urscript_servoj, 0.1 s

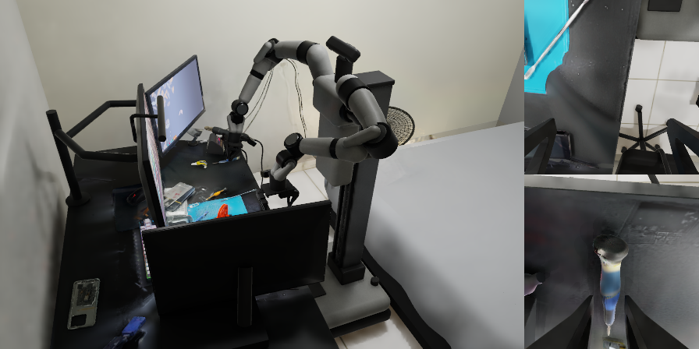R joints -66 68 -103 -89 -81 -20 -9, 321 -366 20, 25 0 -97, 1 100 0, 25. L joints -54 74 -74 -141 -6 58 -56, 310 187 135, 1 1 -100, -100 -3 -1, 89. Camera 765 1258 1070, -29 -77 -56, -94 35 0
servoj([-1.1601, 1.1785, -1.7976, -1.5526, -1.4066, -0.3427, -0.1629]) # right
rq_move(184) # right
servoj([-0.9407, 1.2832, -1.2878, -2.4542, -0.0968, 1.0183, -0.9842]) # left
rq_move(2) # left

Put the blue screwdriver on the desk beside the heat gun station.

servoj([-1.1942, 1.1968, -1.7998, -1.5728, -1.3982, -0.3678, -0.1692]) # right
rq_move(181) # right
